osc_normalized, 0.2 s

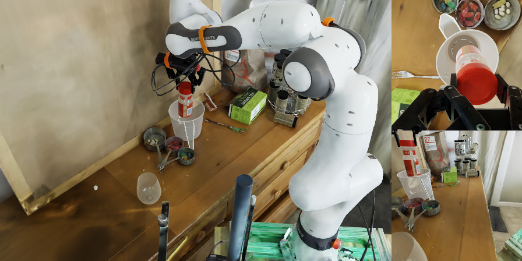R 426 419 223, 0 1 -100, 31 95 1, 52. Camera -651 330 1091, 71 3 -71, 5 -100 0

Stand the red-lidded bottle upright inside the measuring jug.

[0.000, -0.003, -0.165, 0.000, 0.000, 0.000, 0.74]
